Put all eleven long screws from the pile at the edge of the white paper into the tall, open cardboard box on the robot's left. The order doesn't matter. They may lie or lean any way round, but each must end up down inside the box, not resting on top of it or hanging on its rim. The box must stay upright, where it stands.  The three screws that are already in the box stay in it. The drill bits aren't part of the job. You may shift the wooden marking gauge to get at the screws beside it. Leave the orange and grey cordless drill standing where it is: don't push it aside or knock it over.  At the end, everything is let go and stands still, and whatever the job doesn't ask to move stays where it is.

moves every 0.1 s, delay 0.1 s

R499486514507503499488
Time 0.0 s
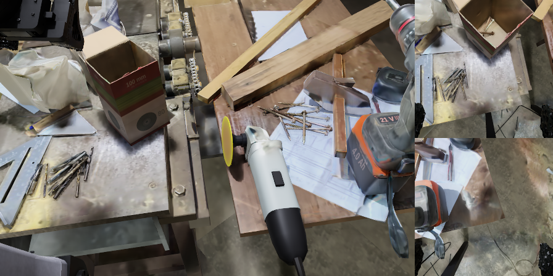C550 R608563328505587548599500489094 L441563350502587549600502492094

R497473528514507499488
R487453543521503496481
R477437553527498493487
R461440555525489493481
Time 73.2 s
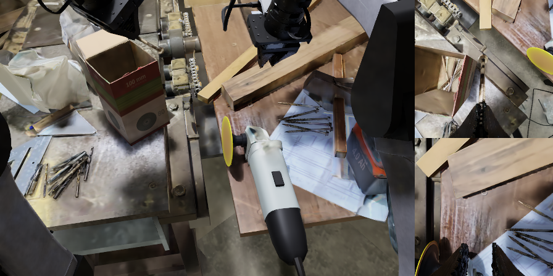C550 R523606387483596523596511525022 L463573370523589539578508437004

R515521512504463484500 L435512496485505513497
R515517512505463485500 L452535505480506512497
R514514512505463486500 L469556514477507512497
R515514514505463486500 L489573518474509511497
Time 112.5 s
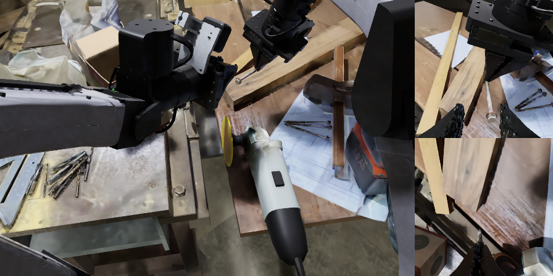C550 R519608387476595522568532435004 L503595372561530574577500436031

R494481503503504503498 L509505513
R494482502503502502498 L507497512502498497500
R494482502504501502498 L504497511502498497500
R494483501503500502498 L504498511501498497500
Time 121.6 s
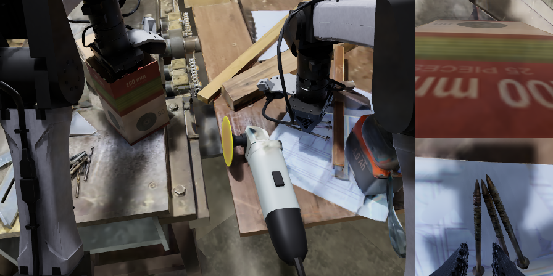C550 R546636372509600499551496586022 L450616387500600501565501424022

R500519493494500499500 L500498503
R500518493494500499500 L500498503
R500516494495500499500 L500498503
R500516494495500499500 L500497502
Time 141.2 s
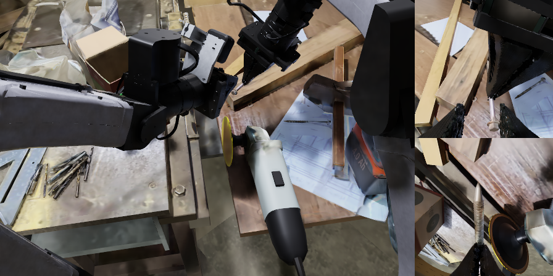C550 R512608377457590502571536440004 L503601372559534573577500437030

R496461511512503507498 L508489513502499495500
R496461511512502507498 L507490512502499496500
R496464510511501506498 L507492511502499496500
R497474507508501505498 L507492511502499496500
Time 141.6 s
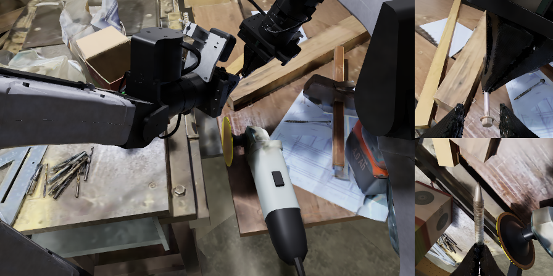C550 R512603378454589508569541440004 L504600373560534573577500437030

R497487505504500503498 L506493510502499496500
R498497503 L504492507502499497500
R499501501 L502491505503499497500
R500503501 L501493503
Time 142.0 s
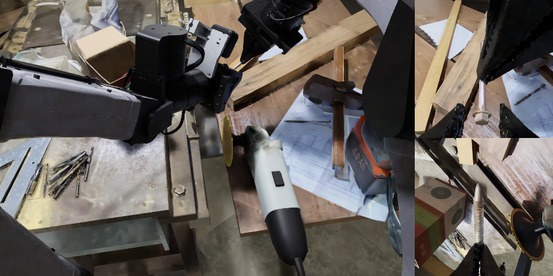C550 R511597380451586513567546442004 L505599375560533573578498437030

R500504501 L500497501
R500504500
R501506500 L500502499
R501507499 L500503499
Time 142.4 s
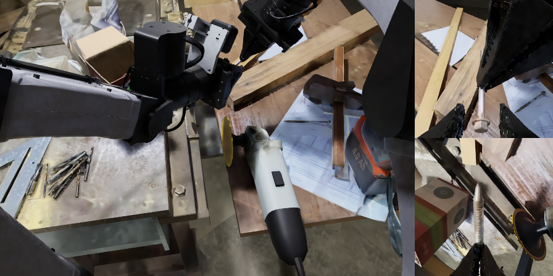C550 R511597380451586514566547442004 L506597376560530574578498438030

R501506499 L500503499
R501506499 L499503499
R501506499 L499503499
R500506499 L499503499
R500506499 L499503499
R500506499 L499503499
R500506499 L499503499
R501504499 L499503499
R500503499 L499503499
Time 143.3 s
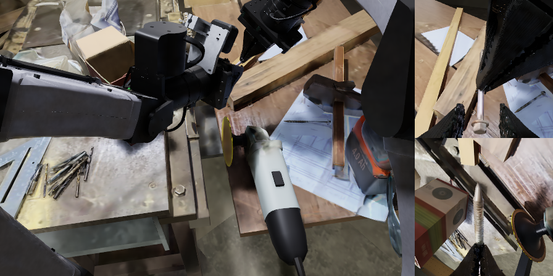C550 R511598380451586513567547442004 L506597375560530574578498438030

R500502499 L499503499
L499503499
L499503499
L500503499
L500503499
L500501500499500501469
L500500500500500500469
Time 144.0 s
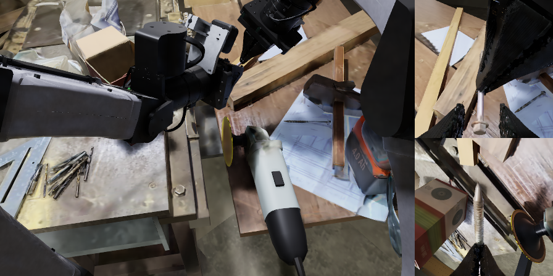C550 R511598380451586513567546442004 L506598376560530574578498438021

R500500500500500500520 L500500500500500500488
R500500500500500500520 L500500500500501500491
R500500500501500500514 L500500500500501500491
L501500499500501500491
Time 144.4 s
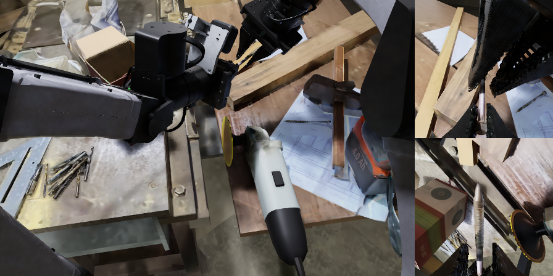C550 R511598380451586513567546442022 L506598376560530574578498438010

hold
hold
R512486505505500502500 L495500493499501501491
R523473510509500503500 L491501486499502502491
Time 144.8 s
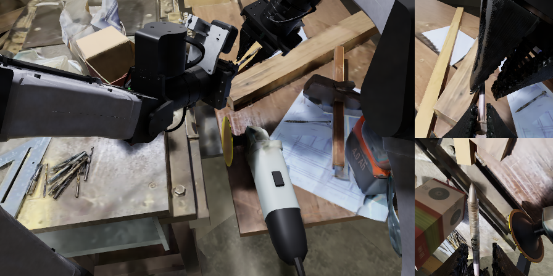C550 R511599380451587512567545441022 L506598376560530574578498438010

R522473509509500503500 L481511474493502507491
R514474506508499503500 L471517466487503511491
R505480500513487497500 L465517472476502519491
R503486498517476491500 L465522479465502526491
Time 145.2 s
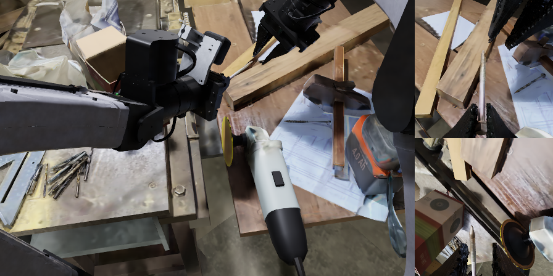C550 R519599383452586515565547440022 L500601370557540572579499438010

R506494496519468485500 L467510482462503528491
R510501495519465481500 L467496480463504527491
R510506494518463479500 L459491468463505526491
R510510492515461478500 L454486460463506526491
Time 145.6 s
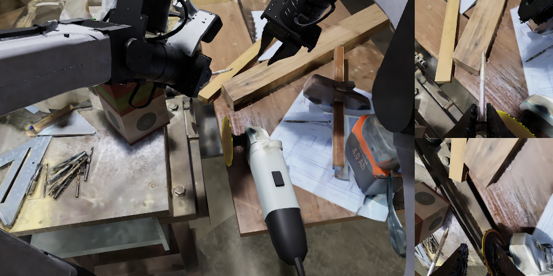C550 R521600383458589517583545467022 L492597372545568558579500439010

R510513489512460478500 L446479456467506524491
R511516488510460479500 L442472455470507522491
R512519487507460479500 L437471465477507520491
R512520486505459479500 L436471476484507518491
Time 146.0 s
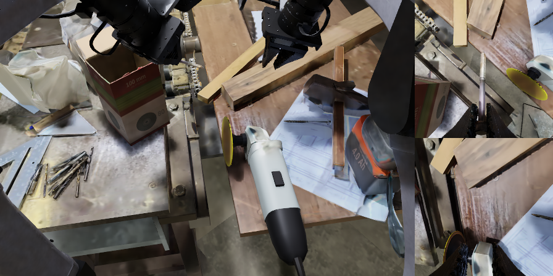C550 R525604383469594516595530504022 L478584369532586540577501437010

R512517488504458479500 L434478487490507516491
R512520487502458479500 L434482495495507515491
R512522485500458479500 L434491495492505514491
R513523485498458480500 L434498493489503514491
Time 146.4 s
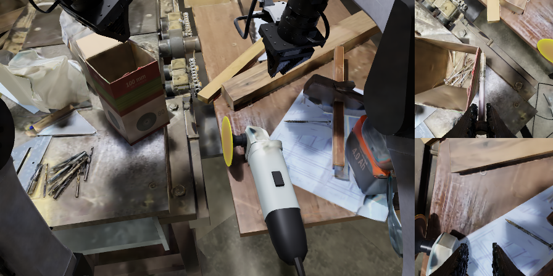C550 R528607382481597514591512540022 L458575372520590538576510436010

R513522485496458480500 L453521499482505513491
R514521485495457481500 L472541505476507513491
R514521489496457480500 L491556510474509511491
R513520493497457481500 L500560511475509510491
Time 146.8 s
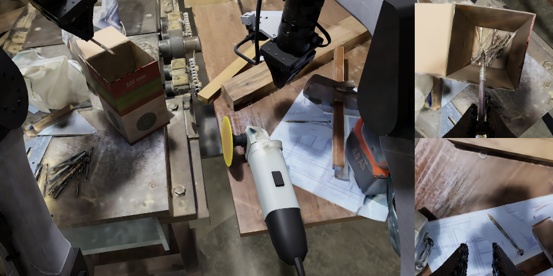C550 R531612381493599510570498571022 L443581379510596528574512434010

R512525503501459482500 L506552509482508510491
R512530512505461483500 L508543511488507510491
R511530536518467485500 L509537509492507508491
R508522560531472488500 L510537511493506507491
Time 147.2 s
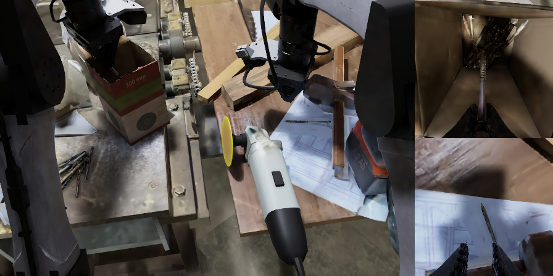C550 R536621379505600507539492592022 L446601385503600509569504427010

R509518531519478492500 L508534515498504504491
R511512496504483494500 L506531517503503502491
R507496488500489496500 L503525500498502501491
R505485494501493497500 L501521482491501501491
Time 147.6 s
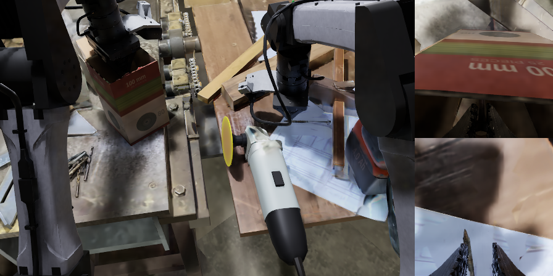C550 R538636382510599514518485597022 L449612391501600510566507425010

R502478504505496499500 L501510480491501501491
R502478506506498499500 L501506482492501501491
R502478506506499499500 L501502485494501501491
R502479505505499499500 L501501486494501501491
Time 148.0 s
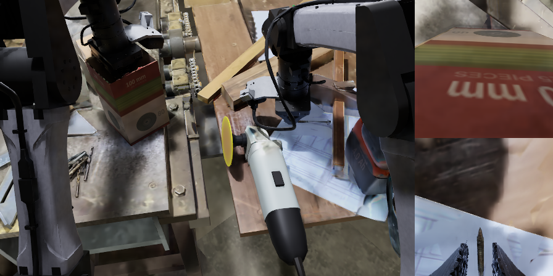C550 R538636380510599513514486598022 L449615390501600507566505425010

R502482504504499499500 L501501486494501501491
R502490502 L501500487495501501491
R502497501 L501500487495501501491
L500499487495501501491
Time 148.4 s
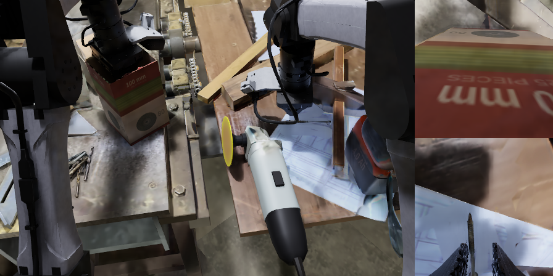C550 R539631382510598517513481597022 L449616390501600506565504424010

L499498490496500501491
L498497492
L498497495
L499497498
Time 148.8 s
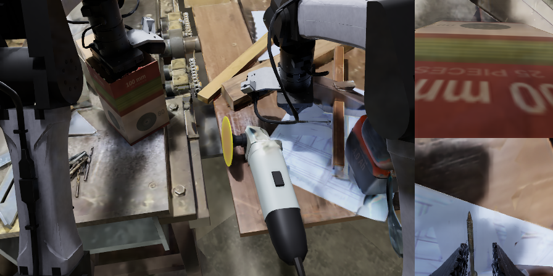C550 R539631382511598517513481597022 L449616387500600502565501424010

L499497500
L500497501
L500497501
L500498502
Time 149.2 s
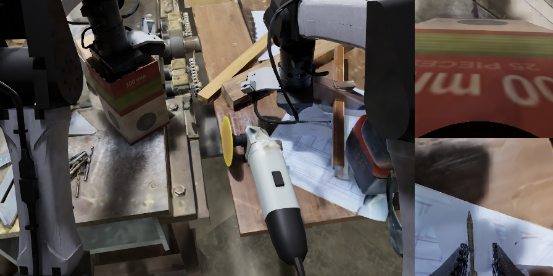C550 R539631382511598517513481597022 L449616386500600501565501424010

L500498502
L500498502
L500498502
L500498502
L500498502
L500498502
L500498501
L500498501
L500498501
R499509497498500500500 L500498501501500500514
R498517495496499499500 L500498501501500500514
R498522494495499499500 L500498501501500500511
R499526492494499498500
R499527492494499498500
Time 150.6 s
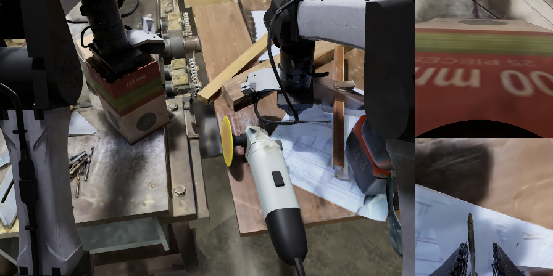C550 R539632381511598516513482598022 L449616386500600502565501424022

R499525492494499499500
R499522493495499499500
R499520493495499499500
R498517494496499499500
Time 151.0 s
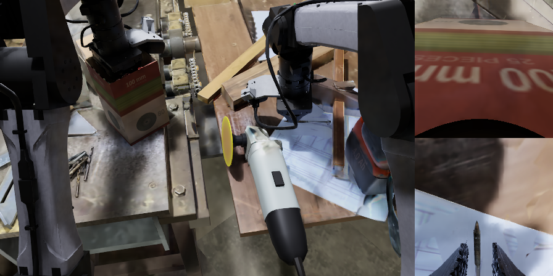C550 R539636381512598513513485598022 L449615386500600502565501424022

R498515495496499499500
R498514495497499499500
R498513495497499499500
R498512495
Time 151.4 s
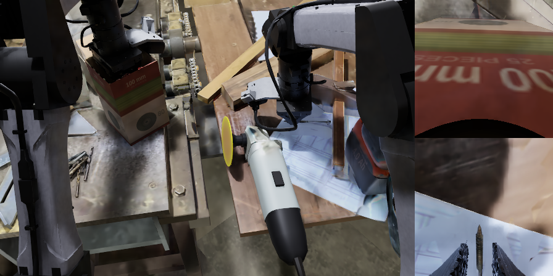C550 R539637380512599512513486598022 L449615386500600502565501424022

R499511496
R499508497
R500506497
R500506497
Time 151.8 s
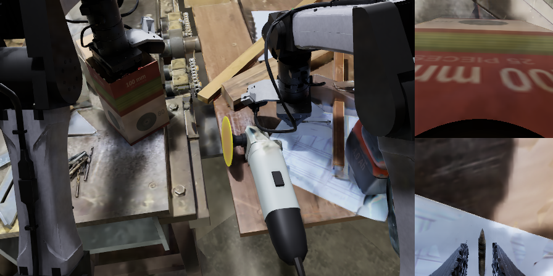C550 R540638380512599511513487598022 L449615386500600502565501424022

R500506497
R500507497499500500488
R500509497499500500488
R500508497499500500491 L499495495497500500500
R500507497 L499489490495501500500
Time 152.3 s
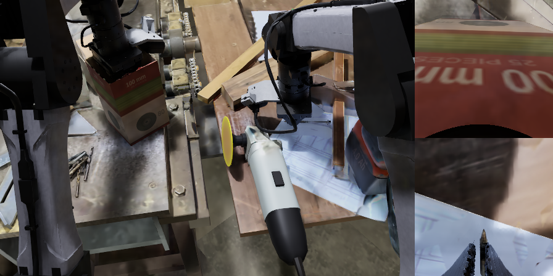C550 R540639379512599510513488598010 L449615387500600502565502424022

R500507498499500500492 L500478489495501498500
R500507498499500500495 L501470488496501497500
R496502496498501500500 L504464493501501494500
R492498494497501499500 L508461495505500491500
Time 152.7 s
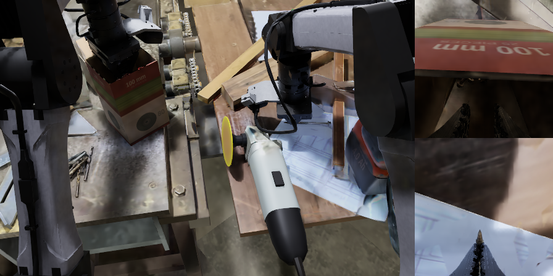C550 R540639379513599510512488599004 L449609387500600504565503424022

R487492492496501499500 L513456501511499488500
R481486491495500499497 L516449507518497485500
R482472487493503499497 L521452514522495483509
R487457484493507499497 L525461520524494481509
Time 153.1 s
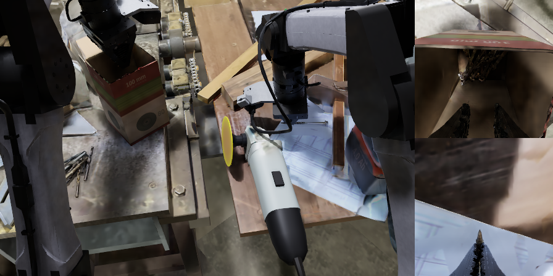C550 R537638379515599509511490599004 L452598387507599515565507425024

R489445488496516503497 L529476519522493480505
R490440490499524507497 L532484518520494480500
R485450498503532513497 L534485515518494479500
R480462505507538518497 L535479513519495479500
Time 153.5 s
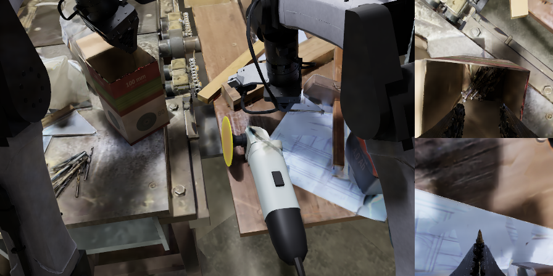C550 R533627379513599507523490597004 L457591388518593533572511431030

R480469507507542520497 L537476509520496478500
R480469509506544521497 L538475507520497478500
R481464512507545521497 L538476507521498477500
R483462513506546522497 L539476509522499478500
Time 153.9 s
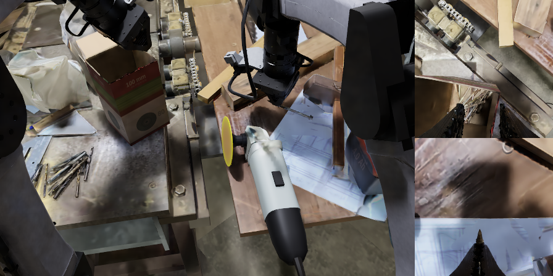C550 R529624380502600508557492582004 L465589386529583547577509437030

R486463511503547522497 L540478510523499478500
R487461512503547522497 L541477511525500479500
R486458513502547522497 L543477513527500480500
R486459511500546522497 L544476514528500480500
